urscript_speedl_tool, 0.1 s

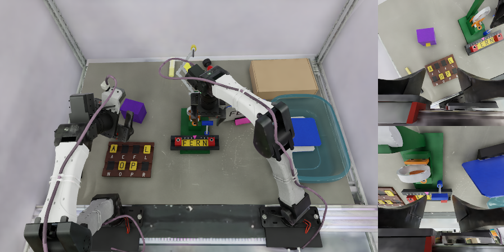R 40 855 501, 0 99 14, 100 1 -3, 75. L -265 757 435, 29 70 65, 91 0 -41, 91. Camera 959, -3 87 49, 100 4 0

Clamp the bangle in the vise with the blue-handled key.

speedl(in_tool([0.000, 0.000, 0.000, 0.00, -0.03, -0.01]), a=5) # right
rq_move(44) # right
speedl(in_tool([0.000, 0.000, 0.000, 0.00, 0.00, 0.00]), a=5) # left
rq_move(0) # left
